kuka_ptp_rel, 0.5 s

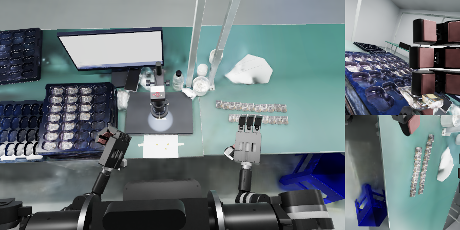R joints 84 -67 -118 -127 -57 52 46, 354 -405 260, 68 45 -58, 51 -85 -6, 107, tips -36 85 167, 40 201 220, 36 228 196, 36 247 164. L joints 77 71 145 110 71 -33 163, 404 242 259, 62 -21 -76, -78 -20 -59, 0, tips -14 -101 156, -23 -89 112, -29 -107 88, -28 -126 64. Camera 60 -48 1466, 34 -2 -94, -4 -100 1

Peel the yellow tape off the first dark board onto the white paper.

R: PTP_REL {A1 -6.57, A2 -2.82, A3 14.25, A4 -0.32, A5 20.61, A6 -17.58, A7 -16.96}
R: GRIP(102.2)
R: SET_thumb({thumb_x 1.1, thumb_y 0.7, thumb_z -0.4})
R: SET_index({index_x -12.3, index_y -5.5, index_z -4.4})
R: SET_middle({middle_x -11.5, middle_y -5.6, middle_z -3.9})
R: SET_ring({ring_x -12.1, ring_y -6.1, ring_z -3.8})
L: PTP_REL {A1 16.73, A2 10.84, A3 -21.99, A4 -4.90, A5 16.54, A6 31.20, A7 2.49}
L: SET_middle({middle_x -0.9, middle_y -0.3, middle_z 0.4})
L: SET_ring({ring_x -0.9, ring_y -0.5, ring_z 0.5})
